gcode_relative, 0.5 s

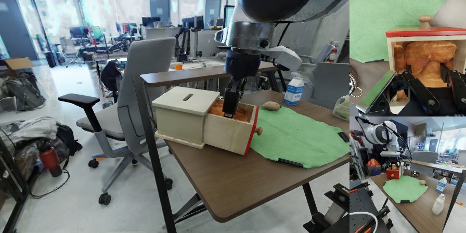R 589 179 74, 6 5 -100, -68 74 -1, 52. Camera 265 454 281, 84 -31 -46, -36 -93 -2

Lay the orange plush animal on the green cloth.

G91 G1 X-3.9 Y-8.0 Z75.0 A0.0 B0.0 C0.0 S11.3
